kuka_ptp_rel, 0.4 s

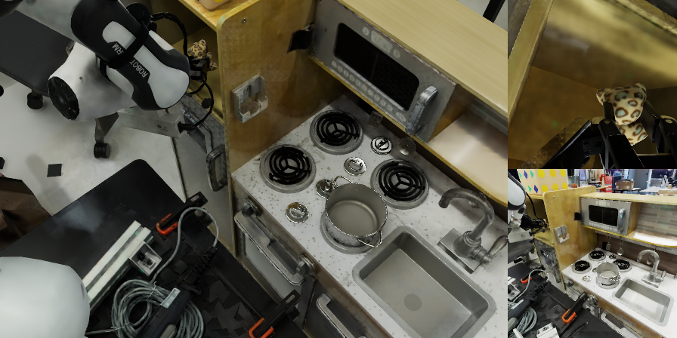R joints 52 22 -12 -133 -147 144 151, 504 350 341, 82 25 -51, -42 87 -27, 28. Camera 137 -292 1084, 34 42 -84, 78 -62 0

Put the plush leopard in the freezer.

PTP_REL {A1 -6.03, A2 5.47, A3 4.92, A4 5.61, A5 -0.92, A6 -0.87, A7 -1.35}
GRIP(28.1)
